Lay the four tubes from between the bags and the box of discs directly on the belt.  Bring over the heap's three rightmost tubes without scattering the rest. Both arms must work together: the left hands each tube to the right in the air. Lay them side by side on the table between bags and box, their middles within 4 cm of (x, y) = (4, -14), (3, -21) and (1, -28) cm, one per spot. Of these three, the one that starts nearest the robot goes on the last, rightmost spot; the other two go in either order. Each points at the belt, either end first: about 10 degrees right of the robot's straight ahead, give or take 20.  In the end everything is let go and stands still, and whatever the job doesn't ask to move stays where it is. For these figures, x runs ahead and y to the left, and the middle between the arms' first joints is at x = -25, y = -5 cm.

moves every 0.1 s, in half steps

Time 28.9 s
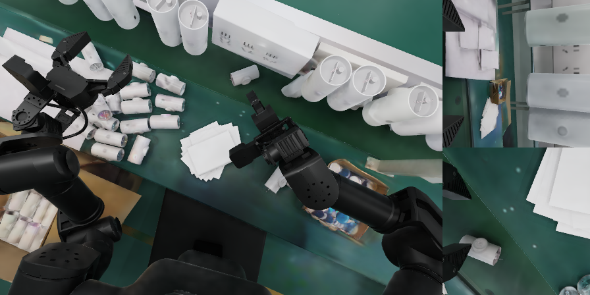C586 R529673298494583556443451566063e602619209 L439626326546525585588502452108e416656204

R516500480500494494500
R520498478500492494500
R519500475500492494500
R519498476502492493500
R518498477501492491500
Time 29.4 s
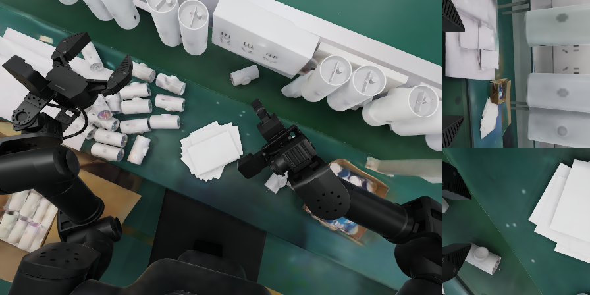C586 R534673293496583556436454562063e607617204 L439626326546525585588502452108e416656204

R519500476499492492500
R519500475499492492500
R517496482502494493500
R517496482502494493500
R518498479502494493500
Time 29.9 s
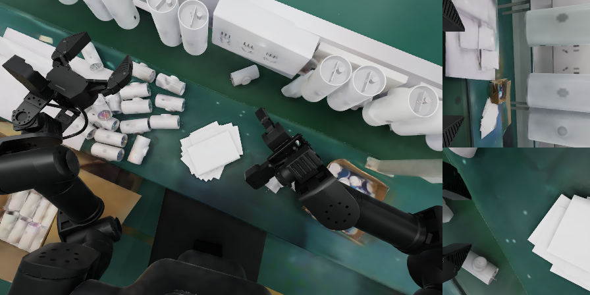C586 R538673287498583556430459558063e611614200 L439626326546525585588502452108e416656204

R519498476502492493500
R517498475500492494500
R519498476499492492500
R519498476501492491500
R520498478502492493500
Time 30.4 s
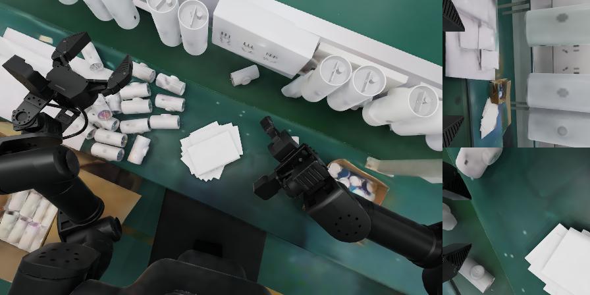C586 R543673281499582557423463552063e615610195 L439626326546525585588502452108e416656204

R516498480500494494500
R516498480502494493500
R516498480502492493500
R519500476499492492500
R519498476501492491500
